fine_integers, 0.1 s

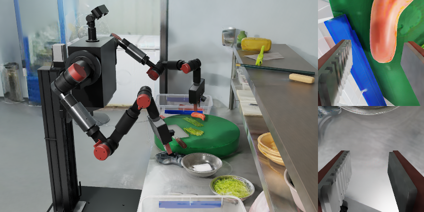R 409 -330 144, 31 14 -94, 42 -91 0, 29. L 531 245 136, 3 27 -96, -34 -90 -26, 37. Camera 527 -1774 875, -10 93 -34, 99 11 0
40921,-33047,14354,-29517,-6426,-5200,2874,53081,24499,13571,-28253,4959,202,3742

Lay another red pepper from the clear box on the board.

40921,-33047,14354,-29517,-6427,-5200,2839,52977,26354,15553,-28047,7678,107,4248
